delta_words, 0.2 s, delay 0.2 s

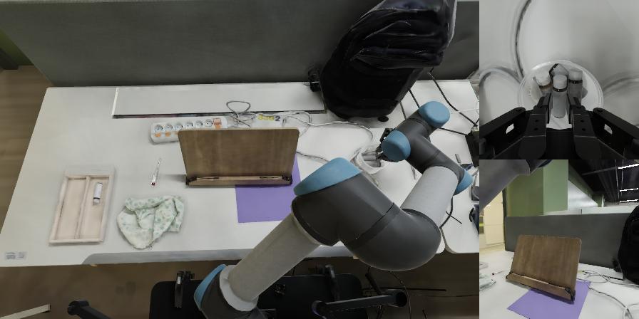R 527 927 442, -4 100 6, -5 5 -100, 20. Camera 1021, 0 91 41, 100 0 0

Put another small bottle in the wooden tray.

R right 11 down 7 near 4 tipaway 1 tipright 3 open 1
